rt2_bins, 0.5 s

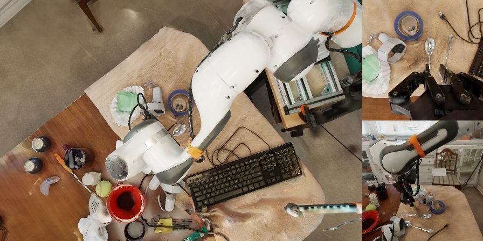R 608 236 128, -32 -15 -94, -43 90 0, 30. Camera 555 292 1152, -3 -11 -99, -97 26 0

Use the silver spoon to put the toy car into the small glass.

0 128 128 128 128 128 128 169
